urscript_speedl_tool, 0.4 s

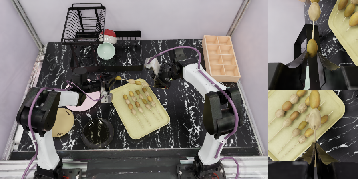R 93 826 537, -67 72 18, 26 -1 97, 1. L -106 835 585, 92 22 34, -7 91 -40, 19. Camera 956, -1 85 53, 100 1 0

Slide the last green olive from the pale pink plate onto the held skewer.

speedl(in_tool([0.000, 0.000, 0.000, 0.00, -0.01, 0.00]), a=5) # right
rq_move(255) # right
speedl(in_tool([0.035, 0.002, 0.048, 0.00, -0.02, -0.01]), a=5) # left
rq_move(205) # left
